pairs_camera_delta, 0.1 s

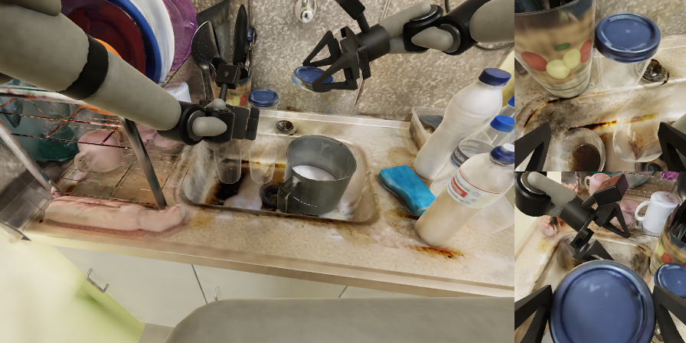R 111 -195 504, -89 36 29, -8 -73 67, 84. L -49 -127 617, 26 -22 94, 95 22 -21, 89. Base. Camera 462, 1 -70 -72

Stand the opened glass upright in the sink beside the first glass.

R: position x=+0 y=+0 z=+0 rotation rx=+0.1 ry=+0.0 rz=+0.0 grip=-16 | L: position x=+11 y=-18 z=-35 rotation rx=+1.0 ry=+1.6 rz=+1.2 grip=+1 | base forward=+0 left=+0 turn_left=+0.0
